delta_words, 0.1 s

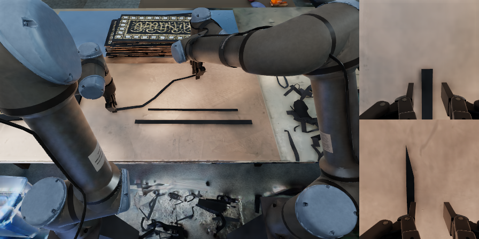R 76 729 779, 0 100 0, 37 0 -93, 36. L -307 739 580, 0 100 0, -17 0 98, 36. Camera 762, -1 82 57, 100 1 0

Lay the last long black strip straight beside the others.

R left 18 down 11 away 21 ccw 3 tipright 1 close 1 L right 0 close 1
